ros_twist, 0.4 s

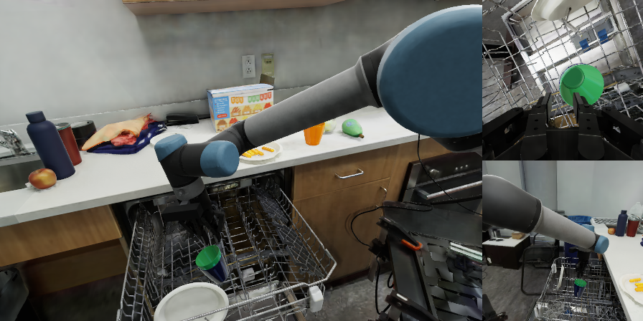R 753 57 -118, -21 -5 -98, 95 24 -21, 28. Camera 444 457 366, 39 -80 -45, -91 -41 -7

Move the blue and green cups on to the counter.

twist: {linear: {x: -0.020, y: 0.005, z: -0.049}, angular: {x: 0.00, y: 0.00, z: -0.08}}
gripper: {position: 0.028}
